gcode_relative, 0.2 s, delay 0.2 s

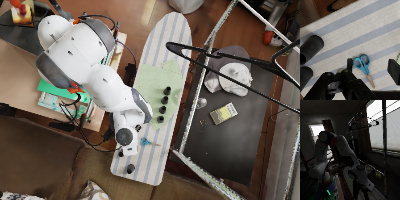R 351 -254 287, 1 -1 -100, 38 92 0, 55. Camera 435 -202 1425, -5 15 -99, 95 30 0

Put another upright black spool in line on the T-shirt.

G91 G1 X-8.3 Y-25.5 Z-0.6
